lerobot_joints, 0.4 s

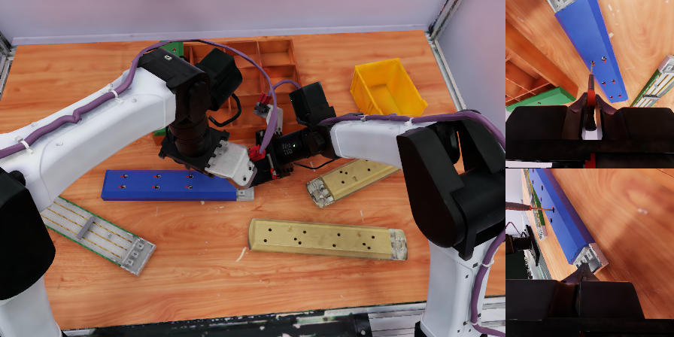R joints 24 123 73 -10 -51 10, 332 -9 23, -3 84 -55, 46 -47 -75, 0. L joints -36 113 97 -70 -2 80, 335 112 111, 7 -1 -100, -90 43 -6, 13. Camera 7 -1 697, 46 -2 -89, -1 -100 2
{"right_j1.pos": 23.8, "right_j2.pos": 122.9, "right_j3.pos": 72.7, "right_j4.pos": -10.0, "right_j5.pos": -50.7, "right_j6.pos": 9.7, "right_grip.pos": 0, "left_j1.pos": -35.9, "left_j2.pos": 113.2, "left_j3.pos": 96.9, "left_j4.pos": -69.8, "left_j5.pos": -2.3, "left_j6.pos": 79.6, "left_grip.pos": 15}

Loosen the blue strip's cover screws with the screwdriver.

{"right_j1.pos": 23.7, "right_j2.pos": 125.0, "right_j3.pos": 71.8, "right_j4.pos": -11.1, "right_j5.pos": -46.9, "right_j6.pos": 8.6, "right_grip.pos": 0, "left_j1.pos": -36.1, "left_j2.pos": 112.4, "left_j3.pos": 96.7, "left_j4.pos": -69.9, "left_j5.pos": -2.3, "left_j6.pos": 79.7, "left_grip.pos": 0}
